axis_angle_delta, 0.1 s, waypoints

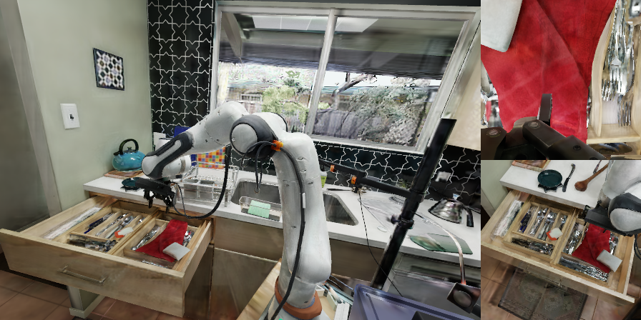R 628 104 29, 9 9 -99, 86 49 13, 82. Camera -86 472 529, 57 -77 -29, -78 -61 10

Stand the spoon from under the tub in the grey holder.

position: 5.2 2.1 -4.6; rotation: -0.97 -0.04 -0.25 1.1; gripper: 8.8
